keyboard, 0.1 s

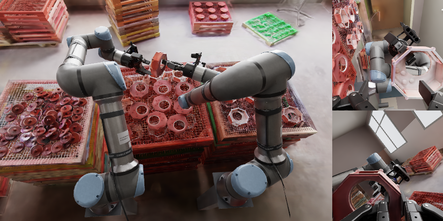R -2 674 725, -90 0 43, 34 61 71, 22. L -80 713 715, 90 0 -43, -5 -99 -11, 87. Camera 954, 0 85 53, 100 0 0

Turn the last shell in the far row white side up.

R> x22 L> d1 x4
